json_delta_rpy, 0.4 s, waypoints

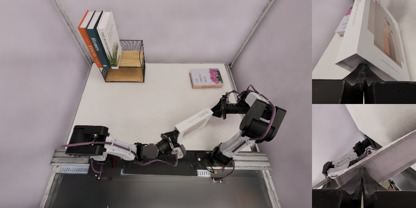R 235 -268 136, 22 88 -43, -45 -30 -84, 0. L 112 -84 153, 60 -80 -3, -63 -45 -63, 0. Camera -122 16 845, 50 2 -87, 2 -100 -1

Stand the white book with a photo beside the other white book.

{"right": {"position": {"x": -2.8, "y": 3.4, "z": -14.7}, "rotation": {"roll": -1.1, "pitch": -4.8, "yaw": 1.3}}, "left": {"position": {"x": -0.5, "y": -1.0, "z": -20.3}, "rotation": {"roll": 1.3, "pitch": -1.3, "yaw": -0.7}}}
